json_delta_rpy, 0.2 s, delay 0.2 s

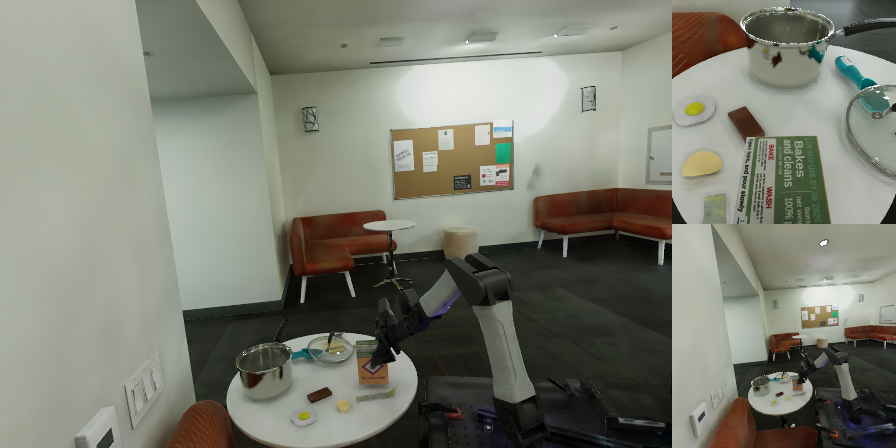R 339 -291 80, 90 8 -44, 11 -99 4, 47. Camera 209 696 647, 21 -97 -14, -98 -20 -9

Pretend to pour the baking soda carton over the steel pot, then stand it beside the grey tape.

{"arm": {"position": {"x": -0.2, "y": 0.2, "z": -0.1}, "rotation": {"roll": 0.2, "pitch": 0.1, "yaw": 0.1}, "grip": 0.40}}
